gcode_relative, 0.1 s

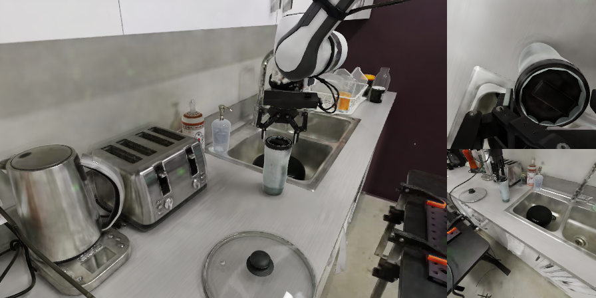R 541 -82 354, 0 0 -100, 92 38 0, 84. Camera 296 624 703, 47 -75 -46, -84 -54 2

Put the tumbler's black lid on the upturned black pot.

G91 G1 X0.2 Y0.5 Z0.1 A0.0 B0.0 C0.0 S43.9
